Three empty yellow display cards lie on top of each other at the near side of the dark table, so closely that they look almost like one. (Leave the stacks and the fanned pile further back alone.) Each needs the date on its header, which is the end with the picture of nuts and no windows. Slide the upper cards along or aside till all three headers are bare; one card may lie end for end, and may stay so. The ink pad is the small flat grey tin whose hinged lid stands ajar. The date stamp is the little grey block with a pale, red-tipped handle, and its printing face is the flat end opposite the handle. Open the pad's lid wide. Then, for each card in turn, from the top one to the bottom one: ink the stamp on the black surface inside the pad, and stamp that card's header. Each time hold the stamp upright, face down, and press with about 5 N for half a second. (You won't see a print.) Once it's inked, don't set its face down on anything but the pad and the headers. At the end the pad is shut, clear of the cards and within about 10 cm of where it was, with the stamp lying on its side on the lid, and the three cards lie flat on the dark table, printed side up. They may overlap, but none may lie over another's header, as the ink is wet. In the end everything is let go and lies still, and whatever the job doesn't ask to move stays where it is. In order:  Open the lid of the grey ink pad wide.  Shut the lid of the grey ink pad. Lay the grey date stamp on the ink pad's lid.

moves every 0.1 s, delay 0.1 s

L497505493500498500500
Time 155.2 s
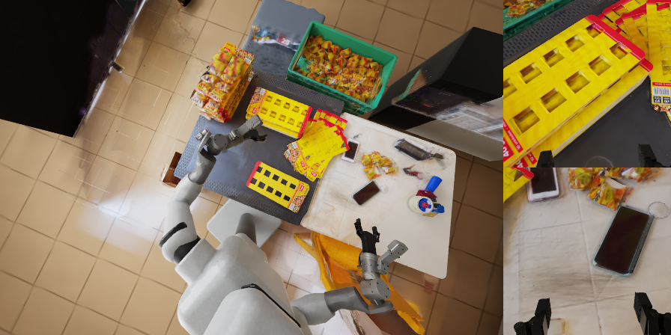C585 R632696207535559573589502455072e547685117 L513693318569557544552502415073e423683228

L495509487499495500500
L492516478498493500500
L490519473498491501500
L489520472498491501500
L491520470497492500500
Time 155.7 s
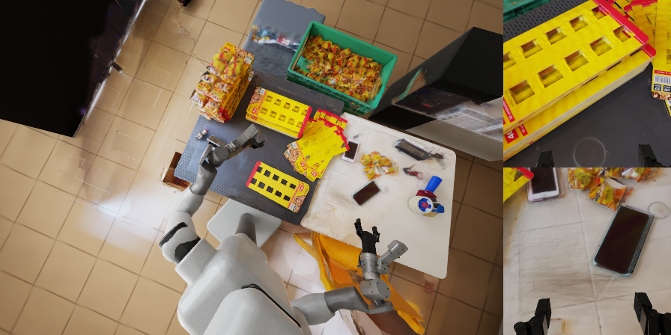C585 R632696207535559573589502455072e547685117 L510699310563558551562502422073e425685215

L490521470497491500500
L490521469498491500500
L494515477498495500500
L493516477497494500500e494490473
L490517475498491501500e493486467
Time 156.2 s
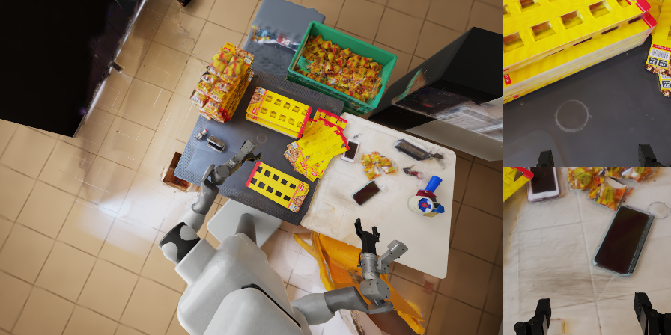C585 R632696207535559573589502455072e547685117 L504709297554560559574499433073e426683192

L490522467497492501500
L495515477498495500500
L493516478498494500500
L491518474498492500500e488482477
L490523467497491501500e484478478
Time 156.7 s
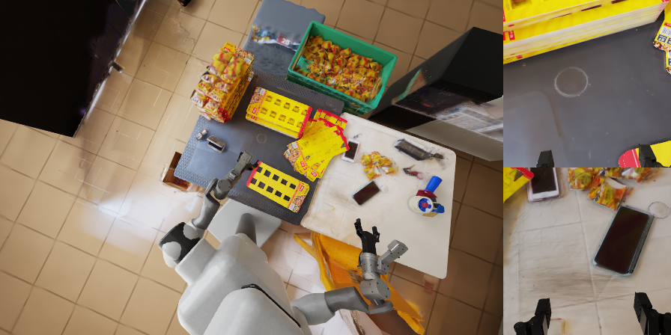C585 R632696207535559573589502455072e547685117 L500717285545561564583497444073e425676178

L493515477498495501500
L494516476497494500500
L490518474498491500500e491483485
L490524467496491501500e487482488
L494517477497496501500
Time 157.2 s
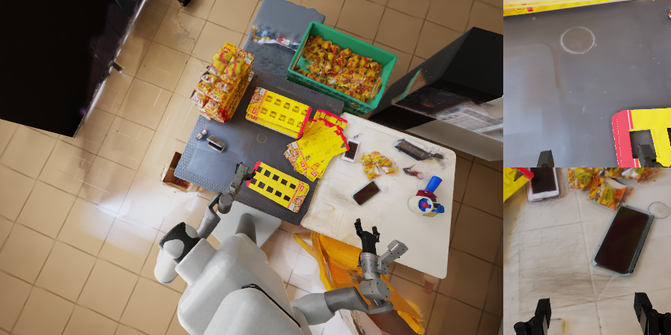C585 R632696207535559573589502455072e547685117 L496725274536563569590497456073e420669170

L495514479498496500500
L493514480499494500500e490491498
L493516479498494501500e487493503
L496512483498497501500
L497509486498497500500
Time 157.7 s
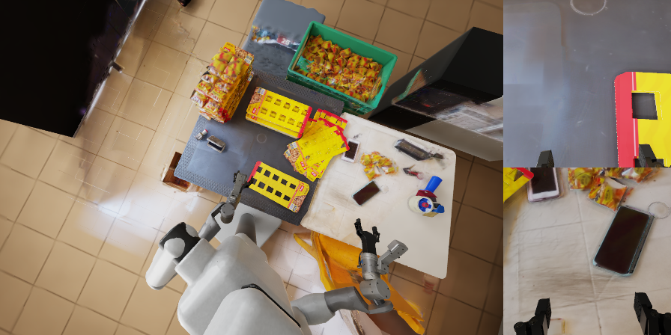C585 R632696207535559573589502455072e547685117 L492731264529565570593497465073e416664168

L497507490e489499509
L498506492499498501500e484502516
L499504494
L500504494500499500500
L498505493
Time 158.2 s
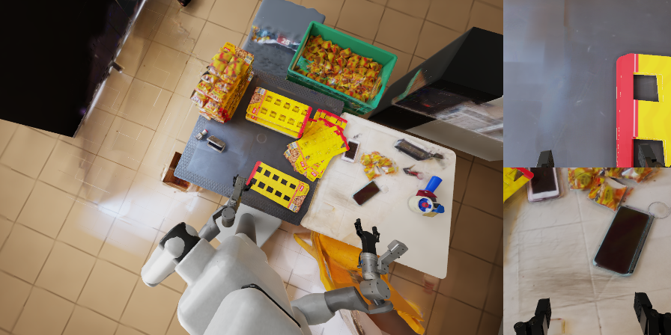C585 R632696207535559573589502455072e547685117 L491734260526566570595497469073e412664171

L498505492499498500500e488502515
L498504493e486503519
L502501497
hold
hold
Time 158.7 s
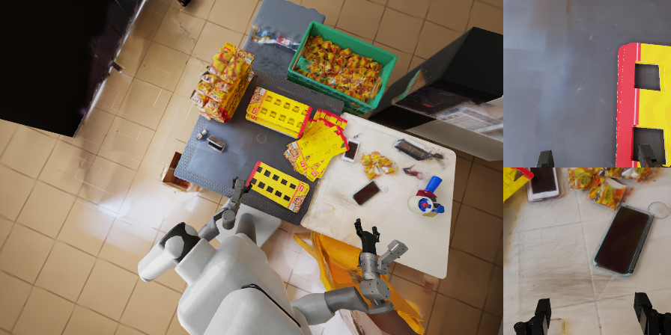C585 R632696207535559573589502455072e547685117 L490736258524567570596496471073e409664175

hold
L503501503500502500500
L505502506500504500500
L507504509500505500500
L507506509500505500500e494508519
L506505508501504500500e494507519
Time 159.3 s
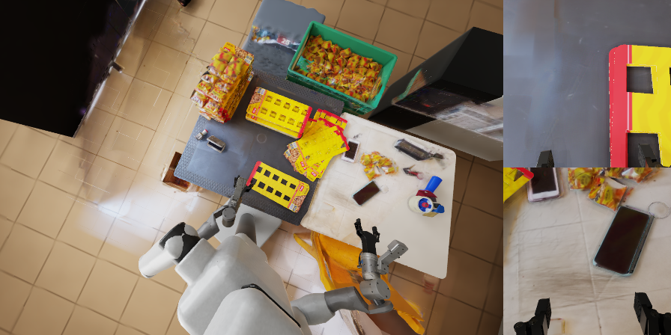C585 R632696207535559573589502455072e547685117 L493737260528567568594496465073e408666178

L504505506501503500500
L503506503500502500500
L501506503
L500506503
L500507502
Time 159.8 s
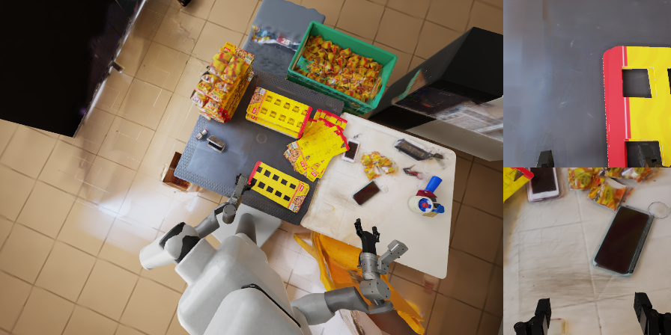C585 R632696207535559573589502455072e547685117 L494740262531567567592496462073e407668183

L500505501
L499503501
L499502500
L499502500
L499502500
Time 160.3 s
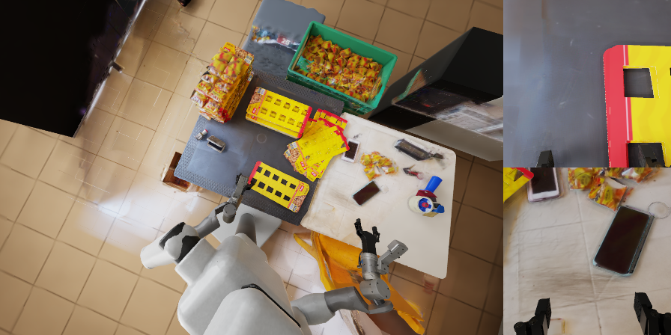C585 R632696207535559573589502455072e547685117 L495742262531566568592496462073e407668184

L499502500
L499502500
L499502500
L499502499
L498502499
L498502499
L499502499
L499502499
L498501499
L499501499
L497502500
L495502501
L490502502
L486502503
L488502502
L489502502
L489502502
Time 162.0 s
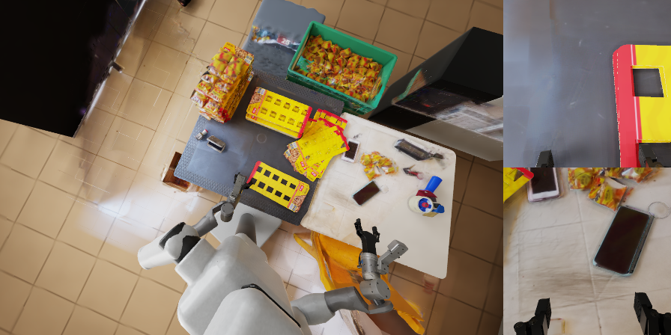C585 R632696207535559573589502455072e547685117 L492742263532566568592495461073e405667184

L489502502
L490502501
L490502501
L489502501
L492502501
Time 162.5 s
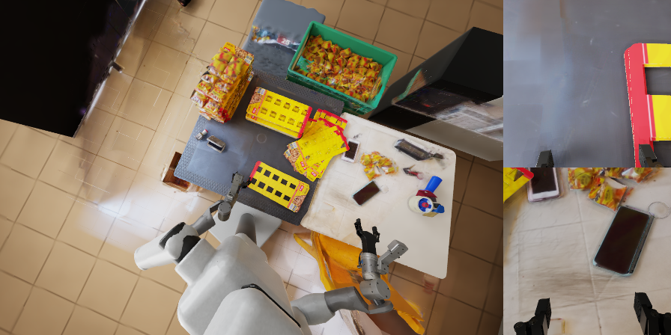C585 R632696207535559573589502455072e547685117 L488742264532566568592495461073e404665184

L495502500
L497502500
L497501500
L497501500
L497501500
L498501499
L498501499
L498501499
L498501499
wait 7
R494505503 L500498499
R489511505 L500496499
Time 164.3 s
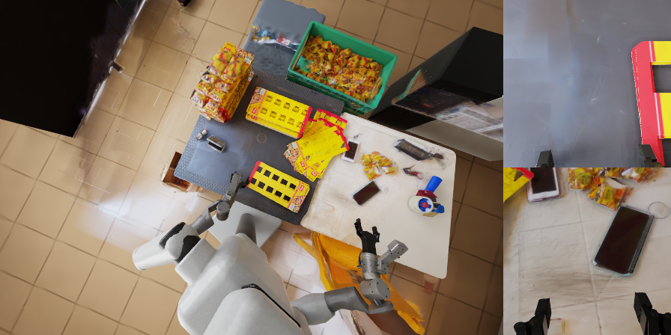C585 R632696207535559573589502455072e546685117 L487742265531567568592496462073e403664184

R480518509498499500500 L497492503
R475523511 L495489507
R475521512498499500500 L496487510
R475522511 L492487514501501498495
R474522512498499500500 L487488520501501498495
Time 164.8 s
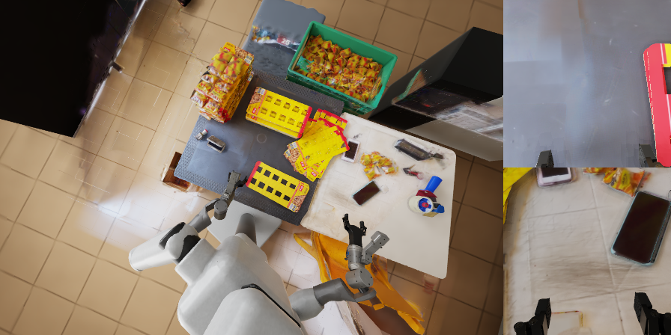C585 R622706212536561571589500455072e537686118 L483739267531568567592496462072e400662185

R472525512 L482488523
R482515508 L490491515
R481516507498499500500 L489491516501501500483
R478521509e489498494 L484490521500501500483
R471525513498499501500e488497493 L478487527501501500489
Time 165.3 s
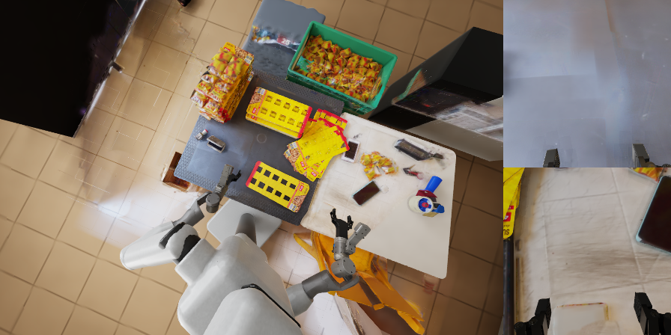C585 R613714216536562569589498455072e529686119 L475737275531568566592496461059e396658188

R481519507 L487490518
R481517508 L486490516500502501483
R478521510498499499500 L482488517497503501484
R471526512497499501500e493498495 L477484523498503502490
R481517508e502498492 L487487516
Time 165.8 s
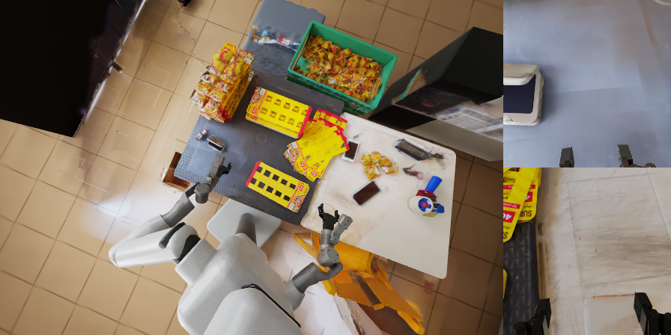C585 R602725221535564568590497456072e524685118 L464733284531572563591497459038e391653192

R482517506498498500500 L486487514499503502487e495492504
R480520508 L480486515496504502487
R475523510498499500500 L475482521497504503492
R484514506e503499496 L485488514499503502500
R490508504e509499493 L488490511499502502487
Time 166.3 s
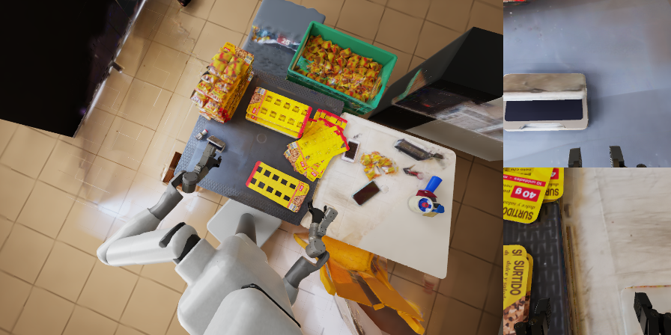C585 R592733225535566566590495457072e522685117 L453728291530577557589499454025e387647196

R494507502 L488491509497503502487
R493506504 L488489513498503502492
R494505503 L490491510
R495504502e509500495 L493492508500502500500
R496504501e512500493 L496495505499502500500
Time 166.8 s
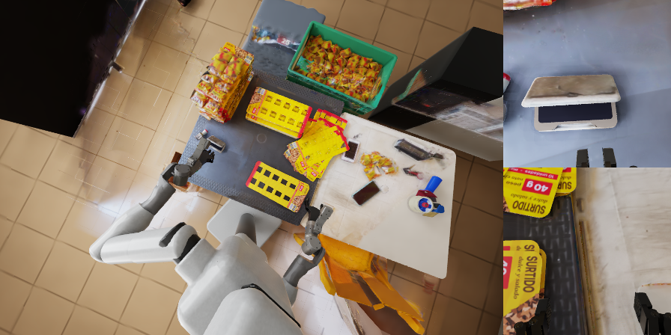C585 R589736227535566566590496457072e523684115 L446724296530580552587500451013e385643200

R499502500 L497495505499501501487
L498495504500501500487
L499495504500502500495
L498496504
Re509500496 L498495504500501500500e501503500
